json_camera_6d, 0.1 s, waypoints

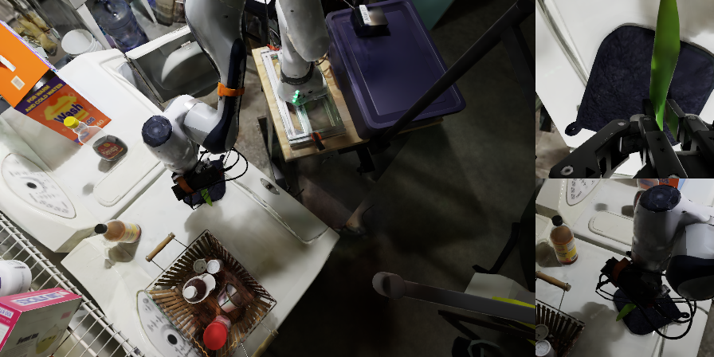R -237 -1 862, 1 29 96, -87 47 -13, 14. Camera 930, 0 -27 -96
{"arm": {"position": [-0.237, -0.001, 0.862], "rotation": [0.484, 0.834, -0.263, -0.875, 0.466, -0.133], "gripper": 0.014}}

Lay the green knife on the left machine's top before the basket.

{"arm": {"position": [-0.152, 0.061, 0.849], "rotation": [0.593, 0.773, -0.224, -0.805, 0.567, -0.174], "gripper": 0.000}}
